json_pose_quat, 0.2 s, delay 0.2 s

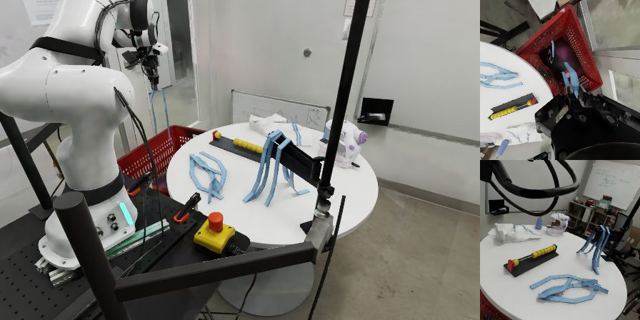R 621 476 261, 7 6 -100, 42 90 8, 19. Camera -259 -560 687, 71 45 -54, 53 -85 0
{"arm": {"position": [0.621, 0.476, 0.261], "rotation": [0.029, 0.216, 0.975, 0.035], "gripper": 0.019}}

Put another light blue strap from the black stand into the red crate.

{"arm": {"position": [0.620, 0.474, 0.261], "rotation": [0.028, 0.213, 0.976, 0.035], "gripper": 0.056}}
